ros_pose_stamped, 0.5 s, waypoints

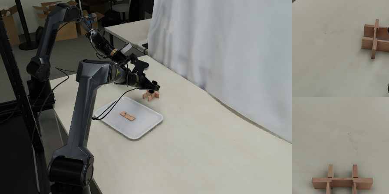R 450 131 79, 77 34 -54, 39 -92 -1, 90. L 448 273 86, 55 -66 -51, -81 -57 -13, 88. Camera -21 -738 656, 39 74 -55, 89 -46 0
right_pose: {position: {x: 0.4498, y: 0.1311, z: 0.0787}, orientation: {x: -0.860, y: -0.172, z: -0.469, w: 0.102}}
right_gripper: {position: 0.0904}
left_pose: {position: {x: 0.4482, y: 0.2728, z: 0.0857}, orientation: {x: 0.756, y: -0.427, z: 0.463, w: 0.178}}
left_gripper: {position: 0.0878}

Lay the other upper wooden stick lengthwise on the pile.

right_pose: {position: {x: 0.4653, y: 0.1380, z: 0.0191}, orientation: {x: -0.866, y: -0.169, z: -0.462, w: 0.089}}
right_gripper: {position: 0.0903}
left_pose: {position: {x: 0.4477, y: 0.2723, z: 0.0906}, orientation: {x: 0.751, y: -0.409, z: 0.468, w: 0.224}}
left_gripper: {position: 0.0889}
